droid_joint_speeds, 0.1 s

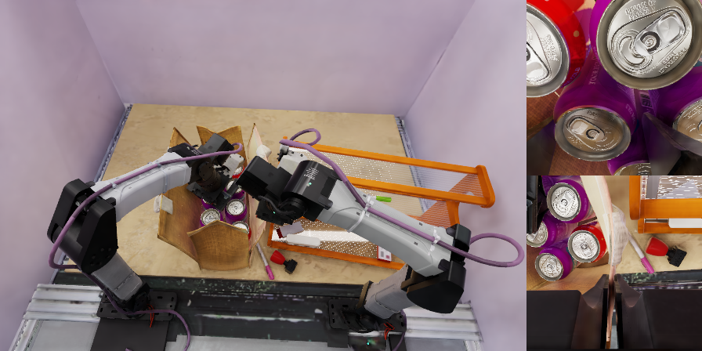R joints 64 88 94 -74 25 71, 180 -30 245, 52 11 -85, -15 -96 -22, 4. L joints -33 95 71 -50 -4 -1, 281 134 100, 27 -10 -96, -52 -85 -5, 73. Camera -127 -15 860, 55 0 -83, 4 -100 2

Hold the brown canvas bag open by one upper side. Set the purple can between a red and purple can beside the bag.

[0.00, 0.00, 0.00, 0.00, 0.00, 0.00, 0.99, 0.01, 0.01, -0.05, 0.06, 0.00, 0.01, 0.17]
